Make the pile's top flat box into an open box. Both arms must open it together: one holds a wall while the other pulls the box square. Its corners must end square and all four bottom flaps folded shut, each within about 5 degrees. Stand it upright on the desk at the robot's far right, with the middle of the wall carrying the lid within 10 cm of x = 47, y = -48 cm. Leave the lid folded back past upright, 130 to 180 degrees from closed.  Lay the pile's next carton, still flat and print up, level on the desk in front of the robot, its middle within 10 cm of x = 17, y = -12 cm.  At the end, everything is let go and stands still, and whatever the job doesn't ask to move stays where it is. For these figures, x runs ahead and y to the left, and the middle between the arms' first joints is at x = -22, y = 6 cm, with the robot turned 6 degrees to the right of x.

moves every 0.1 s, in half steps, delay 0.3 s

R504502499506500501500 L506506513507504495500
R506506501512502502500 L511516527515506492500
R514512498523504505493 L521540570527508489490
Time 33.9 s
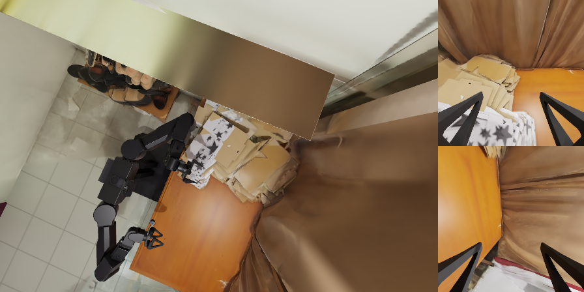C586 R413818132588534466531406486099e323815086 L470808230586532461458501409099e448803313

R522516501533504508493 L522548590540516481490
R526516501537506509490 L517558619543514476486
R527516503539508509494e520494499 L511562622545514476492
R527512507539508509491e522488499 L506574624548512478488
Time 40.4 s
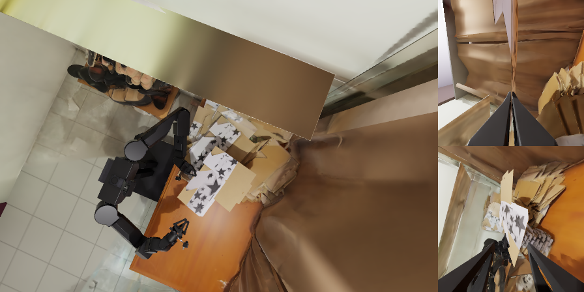C586 R451810164566530569511587452056e371844102 L461833227574460446533592478002e439824324

L495492493
L496494497
L496496497
L498498498
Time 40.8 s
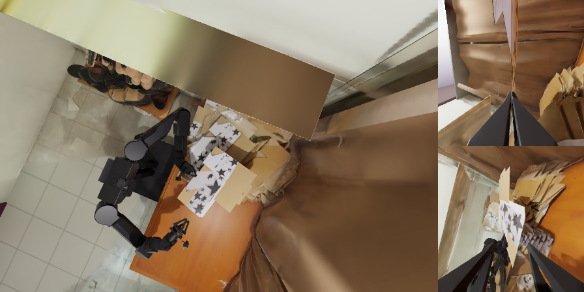C586 R451811164566530569510587453056e371845102 L461831227574459446534591477002e440824324

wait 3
R506508503508498499500
R513516508516496498500
R530540514532492498491
R543550519544488496491
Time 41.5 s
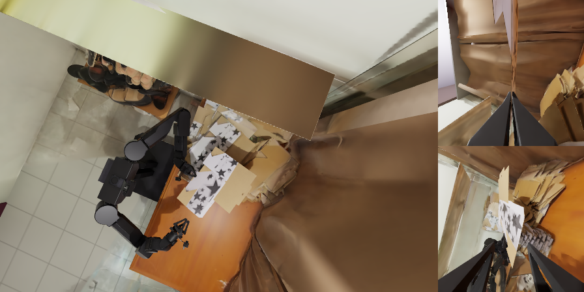C586 R451811164566529569511588453056e371846103 L461831226573458446535591477002e440824324

R549554524542490501483e519600584
R550542528532494500488e529578583
R539510533522496495482
R530504528510498499489
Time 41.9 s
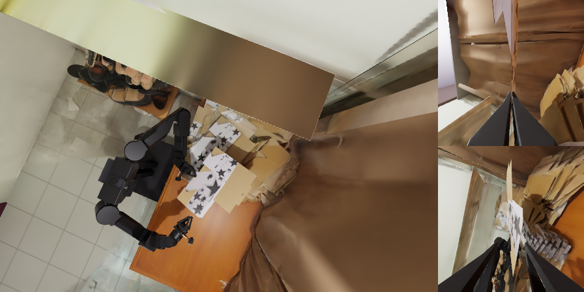C586 R457817168562510578518595474043e371859111 L461830226573458446535591477002e440824324

R518500514502500500482
R509502509500498500488
R505500505498498500484 L500500500500500500514
R504500503498500500491 L498500500500500500508
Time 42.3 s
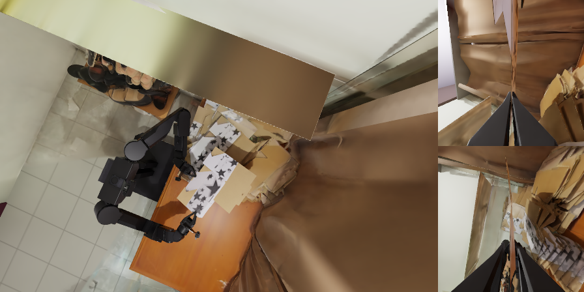C586 R463820174559498580520597487019e376869123 L461830226573458446535591477002e440824324

R502498504 L500500500500500502506
R501496504
R501496504
R501496504
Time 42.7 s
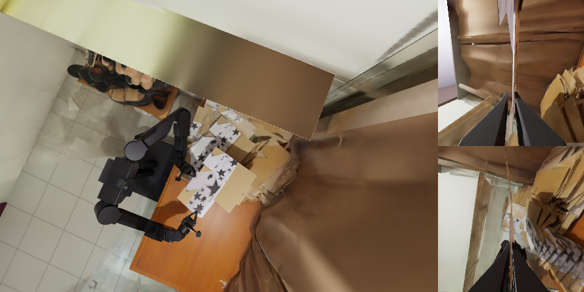C586 R464821174559498580520597487003e376869123 L461830226573458446535591477011e440824324

R500496502 L491508507500500500514
R500494500 L480514515500500500514
R493494495495500495497 L462530531504504501511
R487492490492500487497e492504497 L447544543507506507500
R471492476485500474497e472508485 L452552552518512512500
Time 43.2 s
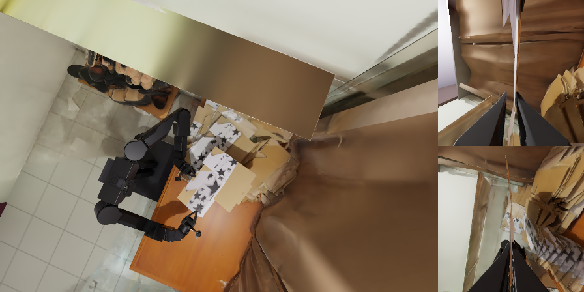C586 R464822175559499581520597487004e376869123 L460829226572456446536590476020e440824324

R457494461479500464497 L459544544523522509500
R447506448475504463497 L476526545528520500500
R445508449475504463497 L485516540531520494500
R442504455475502459497 L500480532528514470505
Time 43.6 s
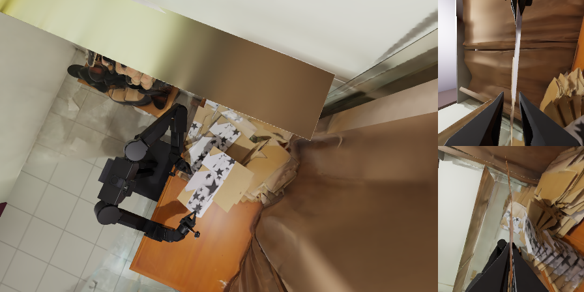C586 R461819174557496582534592480004e375869122 L450833232566459436534591477026e434822331

R442500455475500459497 L511456525528508450505
R444502453475502461497 L520446518529506440506
R448502452475504461497 L533442524528502434500
R448504452477502461497 L535440524528502432505
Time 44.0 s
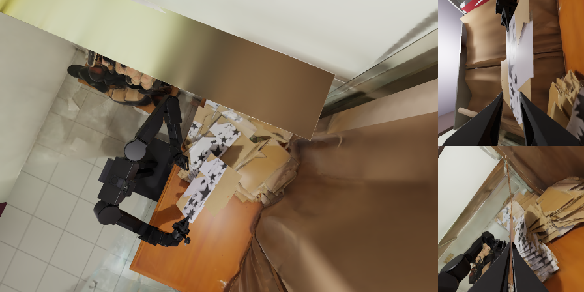C586 R451818166555494583560572465004e365871117 L445833236549467419542590489029e423812342

R447504450477502461497 L537442523526500434500
R451504448477504463497 L538440525526500434505
R454506443475504465497 L536440526526502434500
R455506445475504463497 L536436528524502434506
